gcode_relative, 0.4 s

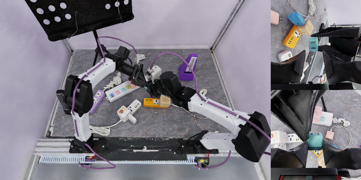R 289 -46 174, 63 57 -53, 67 -74 2, 41. L 301 -12 188, -22 -87 -44, -40 -33 86, 50. Camera -108 15 850, 49 3 -87, 1 -100 -3

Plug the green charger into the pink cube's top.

T1 G91 G1 X0.1 Y1.0 Z1.3 A0.0 B-0.1 C-0.2 S28.6
T2 G91 G1 X-3.5 Y-15.4 Z-6.4 A-0.3 B1.0 C-0.5 S49.0
